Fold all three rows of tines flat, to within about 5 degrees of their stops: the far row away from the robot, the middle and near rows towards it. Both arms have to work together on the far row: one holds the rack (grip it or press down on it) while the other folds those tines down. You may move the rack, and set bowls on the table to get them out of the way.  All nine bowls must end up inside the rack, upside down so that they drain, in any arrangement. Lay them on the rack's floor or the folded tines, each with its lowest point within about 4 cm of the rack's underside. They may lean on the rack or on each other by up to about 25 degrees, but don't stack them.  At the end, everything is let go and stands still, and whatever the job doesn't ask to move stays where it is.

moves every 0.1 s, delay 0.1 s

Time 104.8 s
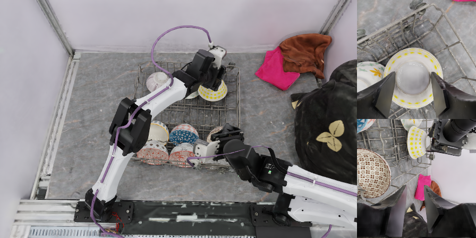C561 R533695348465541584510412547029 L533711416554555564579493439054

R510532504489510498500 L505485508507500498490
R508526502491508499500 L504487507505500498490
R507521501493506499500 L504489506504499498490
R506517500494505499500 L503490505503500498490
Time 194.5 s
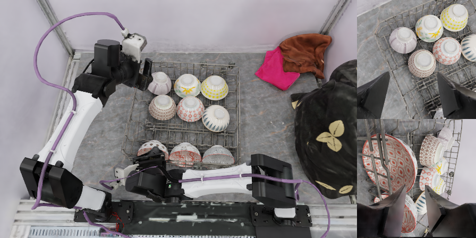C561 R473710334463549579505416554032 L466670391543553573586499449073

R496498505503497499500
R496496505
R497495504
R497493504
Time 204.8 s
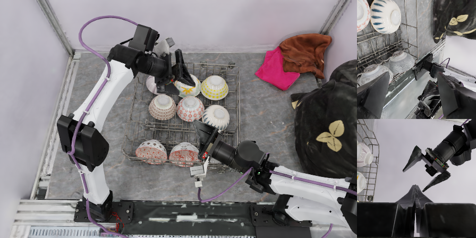C561 R504679345415498552494401487000 L501674380574565518567427487073

R483508500483522504528 L462488511525499513500
R485505501485520504524 L466489510523499512500
R480508495483519504500 L465489513524499513500
R481510496482521505500 L463490515526500513500
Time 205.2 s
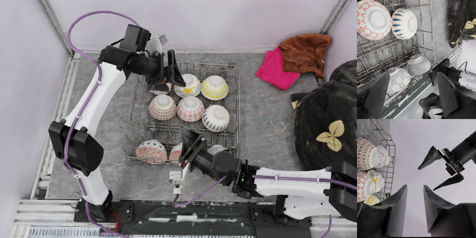C561 R496685342423509563491400502028 L493674381568568528574437476073

R482507496484519505500 L466490515524499512500
R478512492483518505500 L464488517526499512500
R480515493482519504500 L464485519528499513500
R481511493484518504500 L468485517525499511500
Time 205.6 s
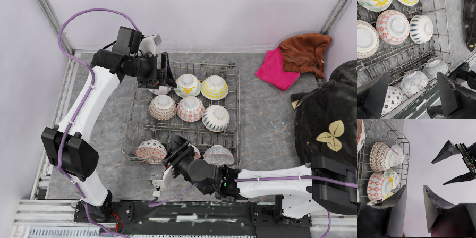C561 R488689338433519571492402518028 L485675383561570537579449466073

R478514490483518504500 L465484519527499512500
R479517489482519503500 L464484520528499513500
R482515491484517503500 L467485518526499512500
R486521495485515502500 L470482518525499511500
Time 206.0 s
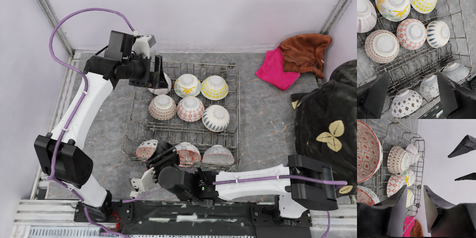C561 R478694334442530576496406534028 L478676386555568548583464457073

R495524501486514501500 L473480517524499510500
R496524504488513501500 L475481516522499509500
R496520505490512502500 L477482514520498508500
R498513505492510503500 L480481513518498507500
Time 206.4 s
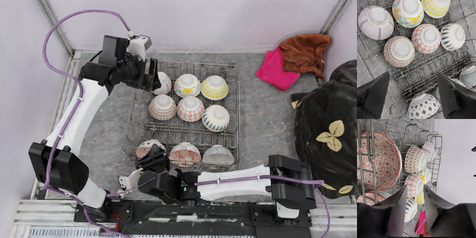C561 R474702333450541577498411546028 L472676388551565556584477451073

R499508506494509503500 L483480512518498506500
R500504507495508504500 L485480510517497506500
R499502507496507504500 L486479509516497506500
R499503508497506504500 L486478509516497505500
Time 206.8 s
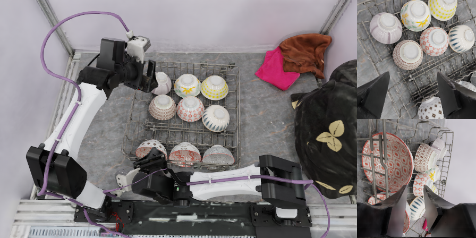C561 R473707332454546577500414551028 L470676389548563561584485448073

R499503509497506504500 L488478508516497505500
R498503510497506504500 L488480507515497505500
R498500509498505504500 L490480507513497504500
R497497508498504504500 L491480507512497503500
